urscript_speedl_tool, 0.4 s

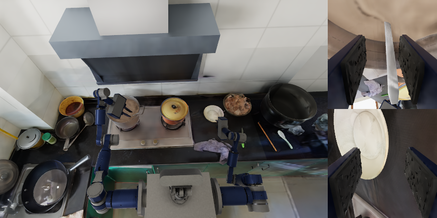R 399 1255 654, -1 73 68, 1 68 -73, 40. L -286 1107 666, 48 88 5, 24 -18 95, 29. Camera 1338, -2 84 54, 100 3 0

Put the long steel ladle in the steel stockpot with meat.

speedl(in_tool([0.000, 0.000, 0.000, 0.00, 0.00, 0.00]), a=5) # right
rq_move(137) # right
speedl(in_tool([-0.002, -0.012, -0.052, -0.01, 0.01, 0.00]), a=5) # left
rq_move(125) # left
